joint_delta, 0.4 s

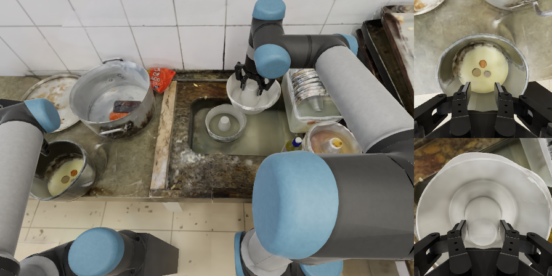R joints -180 -85 101 -106 -90 25, 517 -147 249, 0 1 -100, -43 -90 -1, 48. L joints -158 -106 124 -108 -90 30, 283 537 227, 1 0 -100, -14 -99 0, 36. Camera -29 -19 885, 48 3 -88, 2 -100 -2

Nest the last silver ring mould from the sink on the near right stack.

R359375554571501359487 L500500500500500500501
